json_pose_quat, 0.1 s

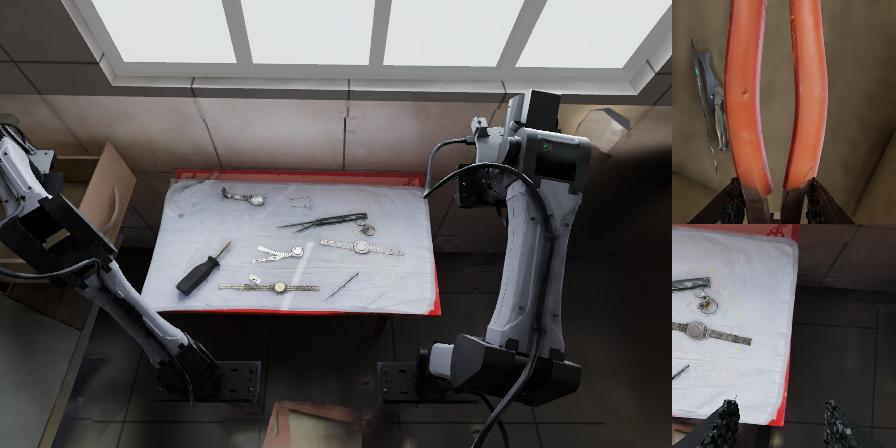R 272 -270 314, 44 2 -90, 3 -100 0, 43. L 348 615 148, 12 30 -95, 24 -93 -27, 32. Camera -117 -25 856, 51 -1 -86, 0 -100 1
{"right": {"position": [0.272, -0.270, 0.314], "rotation": [0.005, -0.973, -0.017, -0.228], "gripper": 0.043}, "left": {"position": [0.348, 0.615, 0.148], "rotation": [0.144, -0.980, -0.114, -0.076], "gripper": 0.032}}

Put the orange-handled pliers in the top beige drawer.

{"right": {"rotation": [0.005, -0.974, -0.017, -0.228], "gripper": 0.044}, "left": {"position": [0.360, 0.652, 0.103], "rotation": [0.184, -0.970, -0.130, -0.097], "gripper": 0.000}}
